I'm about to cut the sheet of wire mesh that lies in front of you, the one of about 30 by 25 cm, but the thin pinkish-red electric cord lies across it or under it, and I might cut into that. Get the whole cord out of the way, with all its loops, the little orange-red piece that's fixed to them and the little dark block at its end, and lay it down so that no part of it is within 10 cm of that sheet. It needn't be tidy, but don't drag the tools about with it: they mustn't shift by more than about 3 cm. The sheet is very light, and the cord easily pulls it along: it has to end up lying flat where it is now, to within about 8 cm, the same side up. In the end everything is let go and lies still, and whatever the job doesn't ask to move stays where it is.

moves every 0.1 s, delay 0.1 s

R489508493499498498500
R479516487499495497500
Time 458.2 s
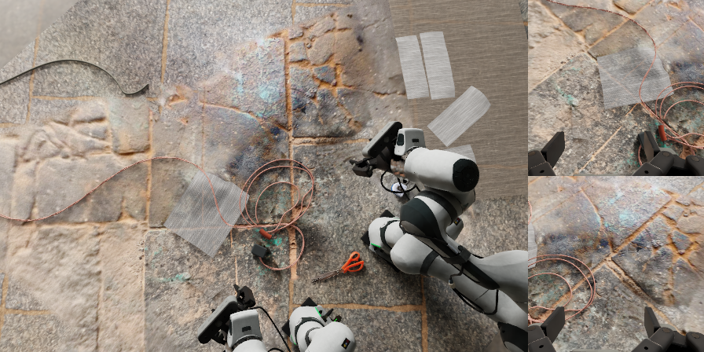C582 R575736303466588534569499572089e671693187 L471734192465587535568498573090e590693099

R468524481498493496491
R461527478497492496491
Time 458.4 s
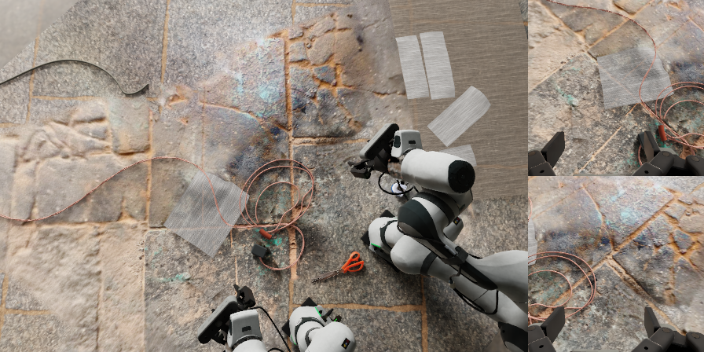C582 R572739300468589532566497575089e671692188 L471734192465587535568498573090e590693099

R457528478497492496492
R466520484497495498500
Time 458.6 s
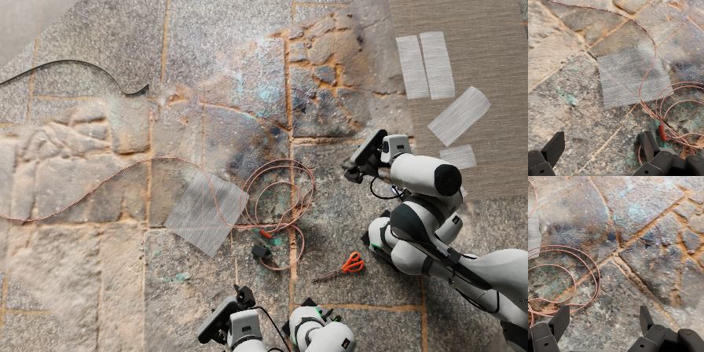C582 R567743297469590530563496578081e671690190 L471734192465587535568498573090e590693099

R466520484497496498494
R465521483497495498494
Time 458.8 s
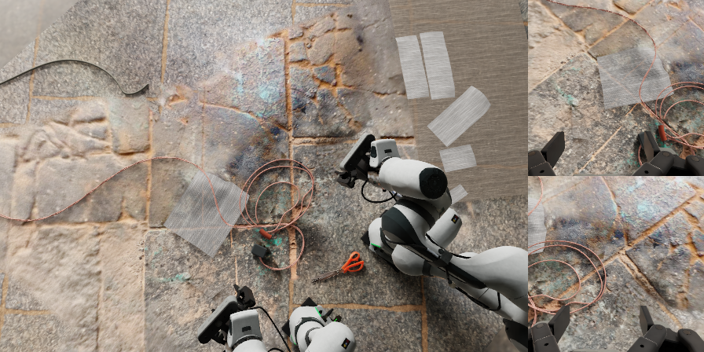C582 R563746294470591528560495580081e670687193 L471734192465587535568498573090e590693099

R462523480497494497495
R468519483497496498500
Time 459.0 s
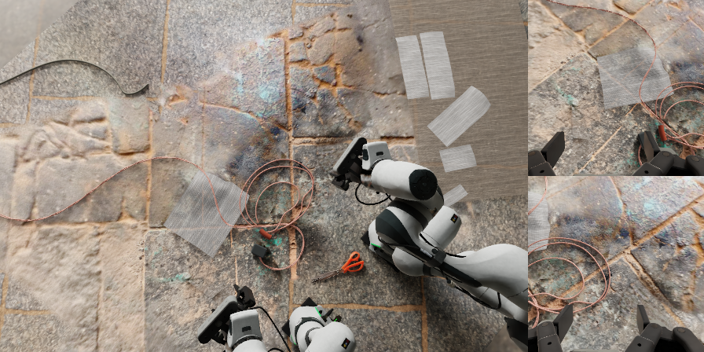C582 R559749292471592527557494582075e669684196 L471734192465587535568498573090e590693099

R466521483496496497495
R464521482496495497494
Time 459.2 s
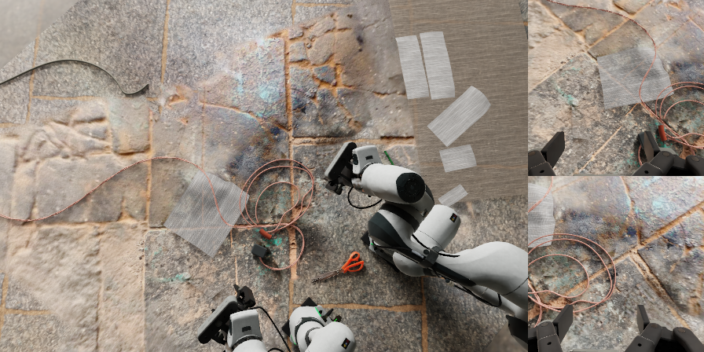C582 R555753289472593525555494583075e667682198 L471734192465587535568498573090e590693099

R460523480496494497495
R465517484497496498500
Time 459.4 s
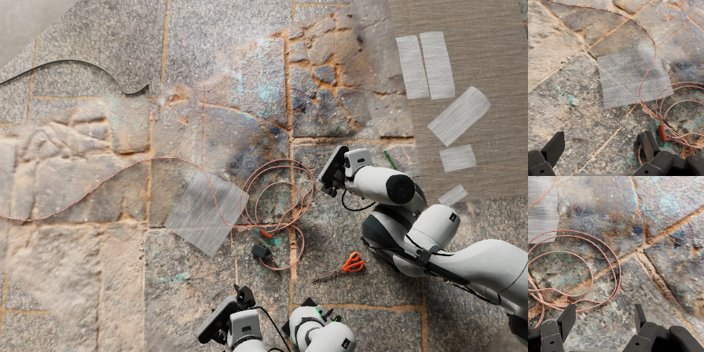C582 R551757287473593523551494585070e664679201 L471734192465587535568498573090e590693099

R463518483496496498495
R462518482496495497494
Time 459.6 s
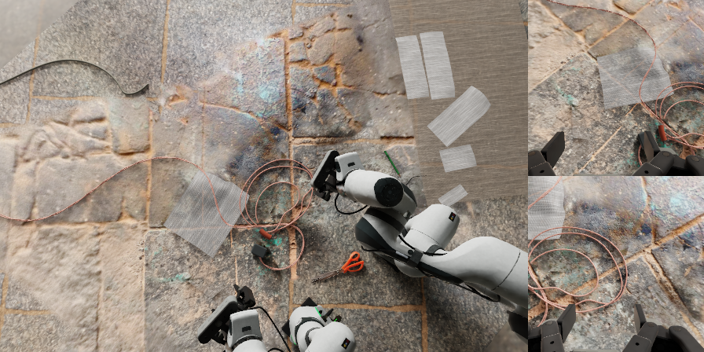C582 R547760284474594522549493587069e661676204 L471734192465587535568498573090e590693099

R458521479496494497495
R464516483496496497500
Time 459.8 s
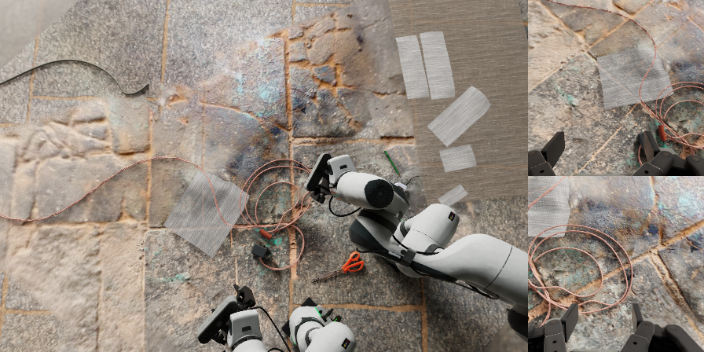C582 R543763282476595520546493589064e658673207 L471734192465587535568498573090e590693099

R463519482496496497494
R461520481496495497494
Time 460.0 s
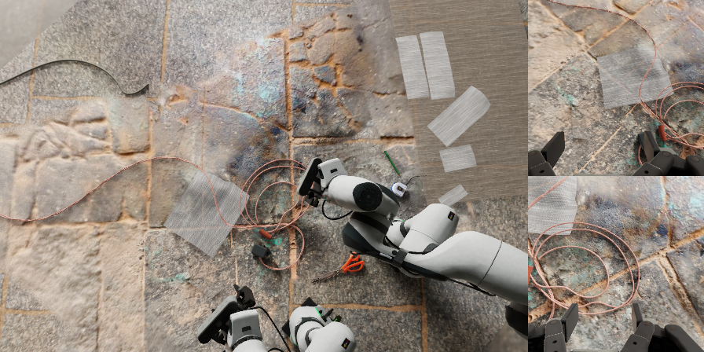C582 R539766279477596518543493590064e654671211 L471734192465587535568498573090e590693099

R457522479496494497494
R464518482496496498500
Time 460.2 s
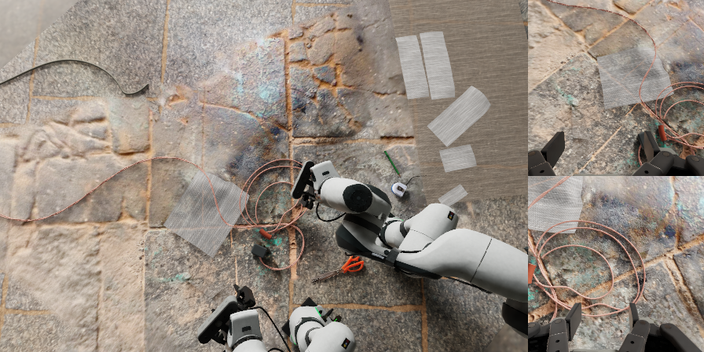C582 R534769277479596517539492592058e649669214 L471734192465587535568498573090e590693099

R463519481496496497495
R461521481495496497495
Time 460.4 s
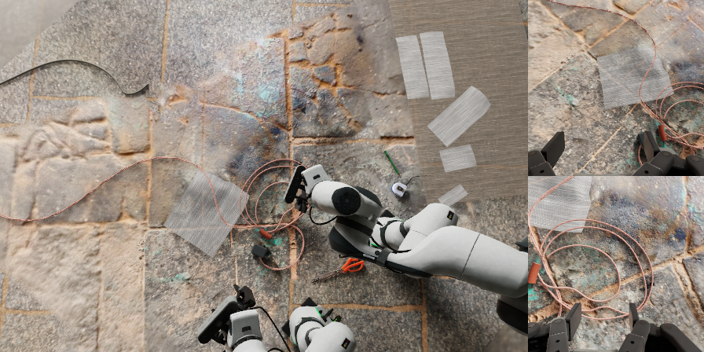C582 R530772274480597515536493593058e644667217 L471734192465587535568498573090e590693099

R458523478496495497495
R464519482496496498500
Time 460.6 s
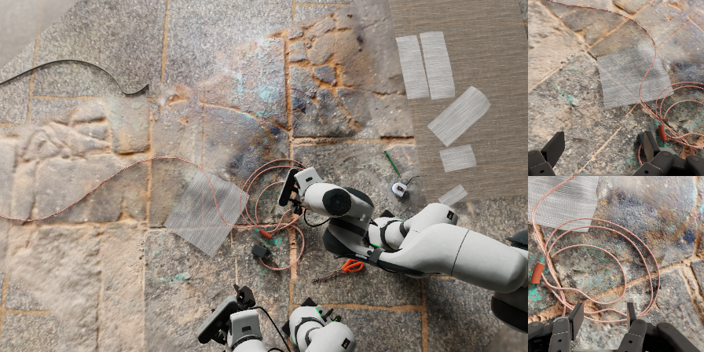C582 R526775271482597513533493594053e639666220 L471734192465587535568498573090e590693099

R463520482496496497494
R462521482497495496494
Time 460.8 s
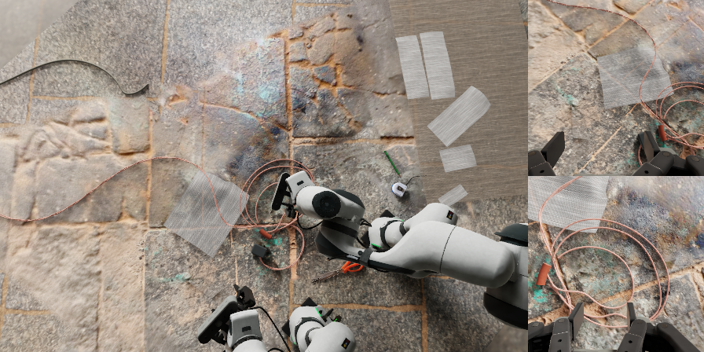C582 R522779268483598511530494595052e634665223 L471734192465587535568498573090e590693099

R458523480497494496495
R464519485498496497500
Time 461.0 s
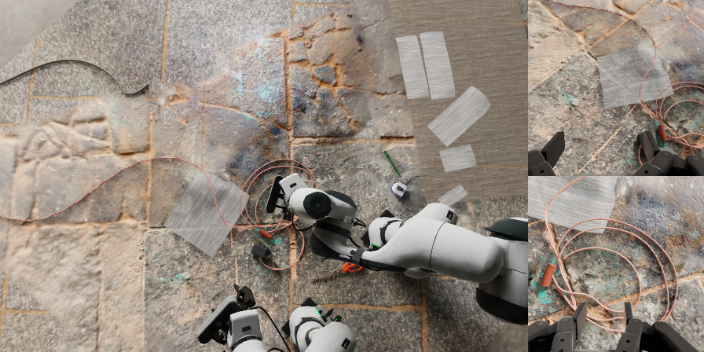C582 R517782265485598509527496596047e628664226 L471734192465587535568498573090e590693099

R463521485498495496495
R463523486499495496494
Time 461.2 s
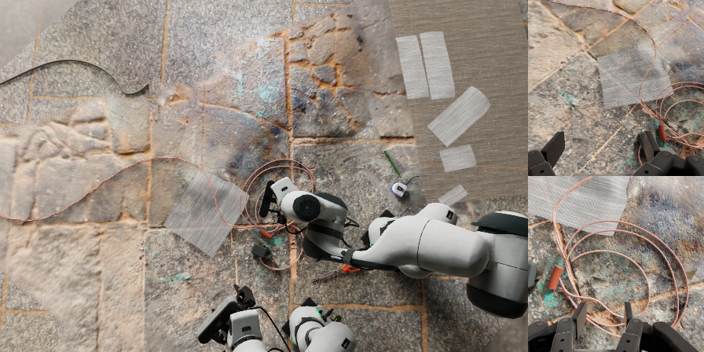C582 R513785262487599507524497597047e623664229 L471734192465587535568498573090e590693099

R459525483499494496495
R466520486499496497500
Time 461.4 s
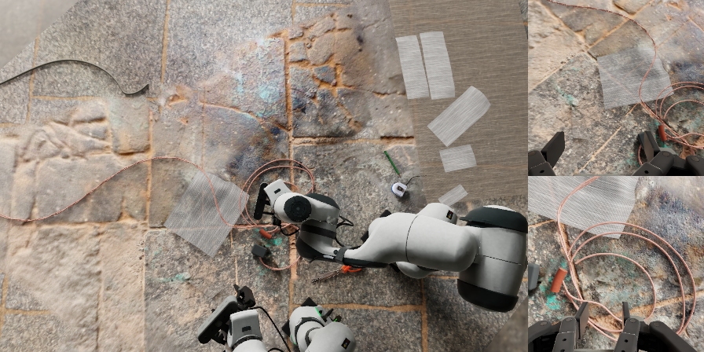C582 R509788260489599506521497598041e617665232 L471734192465587535568498573090e590693099

R464521485499495496494
R463522485499494496494
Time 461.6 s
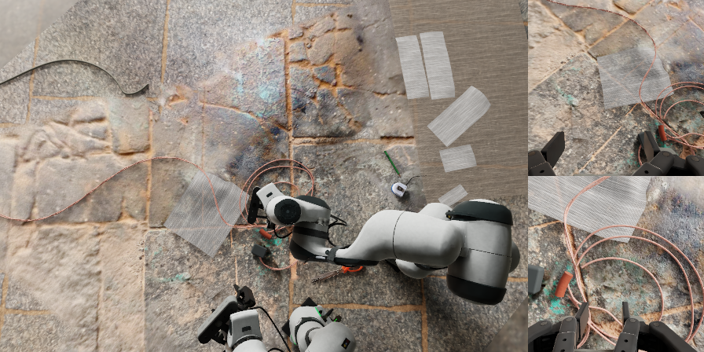C582 R505791257490599504518498598041e612666235 L471734192465587535568498573090e590693099

R459525483499493495494
R467520486499495496500
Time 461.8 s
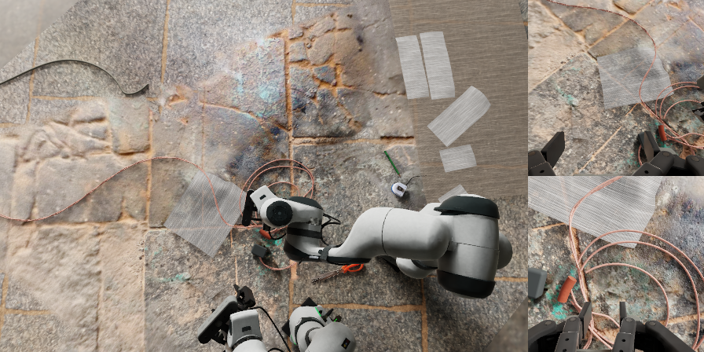C582 R500794255491600503514498599035e606667238 L471734192465587535568498573090e590693099

R467523485499495495493
R467525485499494494493
